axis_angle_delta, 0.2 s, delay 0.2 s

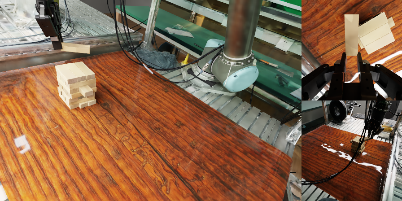R 563 -231 152, -14 9 -99, 54 84 0, 25. Camera 757 244 371, -66 -45 -60, -67 71 21

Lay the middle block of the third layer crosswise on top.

position: 2.8 6.9 -1.3; rotation: 0.01 0.02 1.00 27.8; gripper: 2.4
